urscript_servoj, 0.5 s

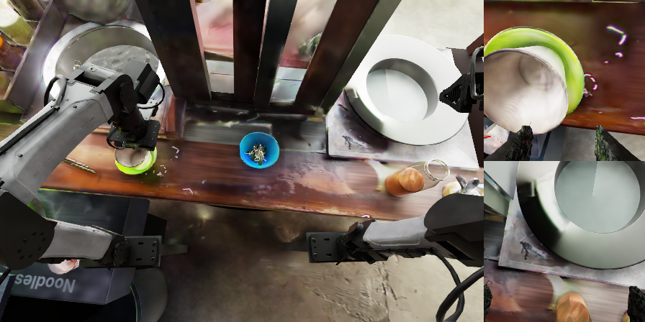R joints -40 91 112 -88 -19 -38, 285 -474 317, 49 2 -87, 2 -100 -1, 94. L joints -20 93 75 -76 -7 -15, 262 237 133, -1 13 -99, -11 -99 -13, 45. Camera 7 -2 730, 33 -3 -94, -2 -100 2
servoj([-0.7026, 1.5901, 1.9469, -1.5334, -0.3305, -0.6595]) # right
rq_move(0) # right
servoj([-0.3520, 1.6168, 1.3148, -1.3212, -0.1205, -0.2542]) # left
rq_move(133) # left

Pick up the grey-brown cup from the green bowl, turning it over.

servoj([-0.3389, 1.6293, 1.1181, -1.0926, -0.1223, -0.2363]) # left
rq_move(135) # left
